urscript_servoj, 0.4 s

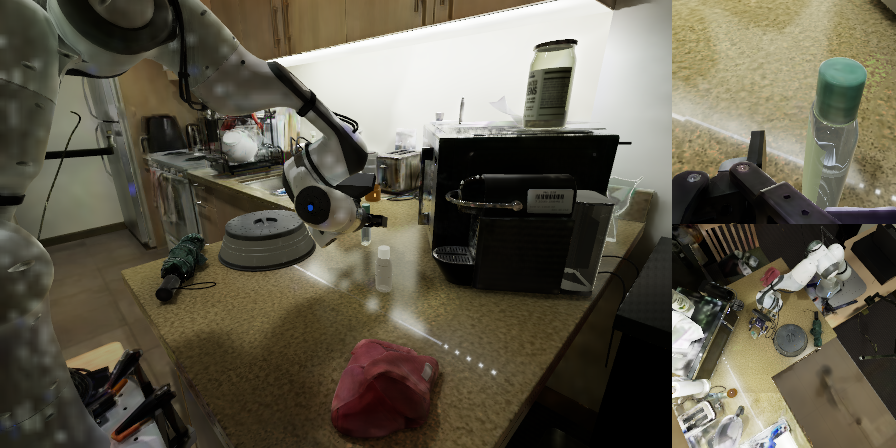R joints 19 25 -18 -117 137 144 36, 726 71 68, 83 40 -40, 44 -90 1, 78. Camera 90 -526 379, 62 70 -34, 74 -67 -4
servoj([0.3367, 0.4364, -0.3200, -2.0385, 2.3824, 2.5066, 0.6223])
rq_move(28)

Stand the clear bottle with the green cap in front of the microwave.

servoj([0.3500, 0.2045, -0.3218, -2.1057, 2.1693, 2.6317, 0.8105])
rq_move(0)
